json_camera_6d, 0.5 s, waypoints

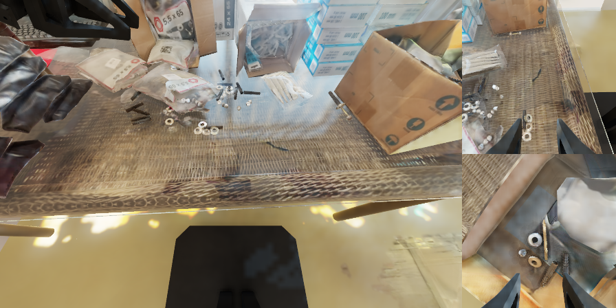R 458 -202 237, -26 32 91, 62 -67 41, 36. L -131 -160 189, 86 27 43, -2 87 -50, 29. Base. Camera 332, 0 -50 -86
{"right": {"position": [0.458, -0.202, 0.237], "rotation": [-0.740, -0.672, 0.029, 0.620, -0.666, 0.414], "gripper": 0.036}, "left": {"position": [-0.131, -0.160, 0.189], "rotation": [0.502, -0.424, -0.754, -0.021, 0.865, -0.501], "gripper": 0.029}, "base": [0.000, 0.000, 0.000]}

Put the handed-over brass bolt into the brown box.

{"right": {"position": [0.467, -0.217, 0.203], "rotation": [-0.690, -0.722, -0.060, 0.650, -0.654, 0.388], "gripper": 0.036}, "left": {"position": [-0.131, -0.160, 0.189], "rotation": [0.502, -0.424, -0.754, -0.022, 0.865, -0.501], "gripper": 0.030}, "base": [0.000, 0.000, -0.001]}
